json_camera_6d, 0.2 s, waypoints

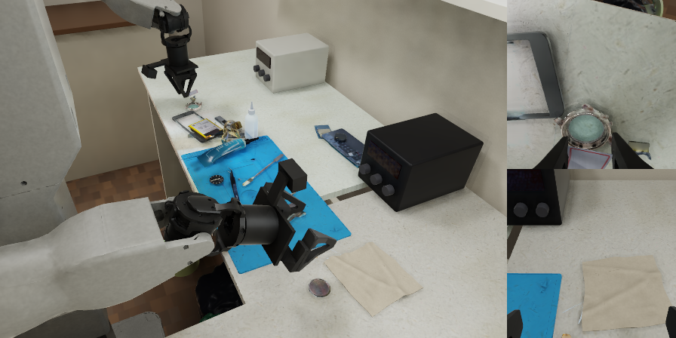R 95 89 624, 84 7 54, 41 56 -72, 89. L -207 -226 1146, 1 78 62, -58 -50 64, 27. Camera 583, 0 -79 -61
{"right": {"position": [0.095, 0.089, 0.624], "rotation": [0.354, -0.824, -0.442, 0.412, 0.562, -0.717], "gripper": 0.089}, "left": {"position": [-0.207, -0.226, 1.146], "rotation": [-0.813, 0.368, -0.451, -0.582, -0.499, 0.642], "gripper": 0.027}}

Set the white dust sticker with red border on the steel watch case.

{"right": {"position": [0.094, 0.087, 0.625], "rotation": [0.354, -0.824, -0.442, 0.412, 0.562, -0.717], "gripper": 0.089}, "left": {"position": [-0.211, -0.215, 1.160], "rotation": [-0.812, 0.367, -0.453, -0.583, -0.501, 0.640], "gripper": 0.021}}
